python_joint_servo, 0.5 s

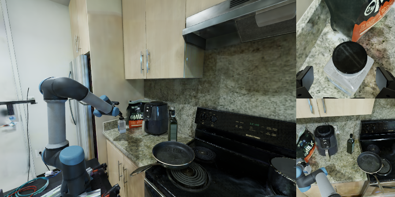R joints -150 -85 119 -164 -94 5, 456 404 191, 59 27 -76, 41 -91 0, 78. Camera -30 -754 568, 60 78 -15, 79 -61 -1
arm.servo_j([-2.611, -1.480, 2.073, -2.860, -1.639, 0.079])
arm.gripper.move(0.078)

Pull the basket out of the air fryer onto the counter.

arm.servo_j([-2.899, -1.611, 2.035, -2.630, -1.611, 0.059])
arm.gripper.move(0.066)
